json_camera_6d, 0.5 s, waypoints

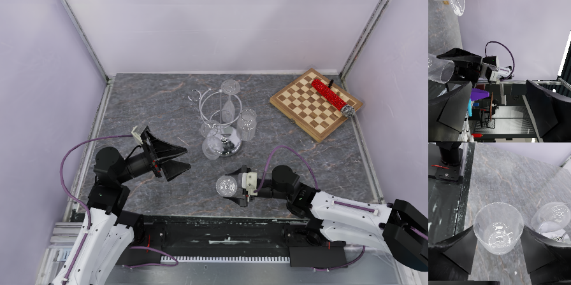R 44 142 842, -97 -3 25, 8 -97 21, 67. L -85 43 719, 90 -39 21, -2 -51 -86, 90. Camera 952, -3 -50 -87
{"right": {"position": [0.044, 0.142, 0.842], "rotation": [-0.233, -0.227, -0.945, 0.082, -0.973, 0.214], "gripper": 0.067}, "left": {"position": [-0.085, 0.043, 0.719], "rotation": [-0.443, -0.764, 0.470, -0.025, -0.513, -0.858], "gripper": 0.090}}

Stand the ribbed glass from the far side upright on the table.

{"right": {"position": [0.052, 0.157, 0.890], "rotation": [-0.150, -0.522, -0.839, 0.219, -0.845, 0.487], "gripper": 0.056}, "left": {"position": [-0.085, 0.043, 0.718], "rotation": [-0.444, -0.765, 0.466, -0.026, -0.509, -0.860], "gripper": 0.090}}
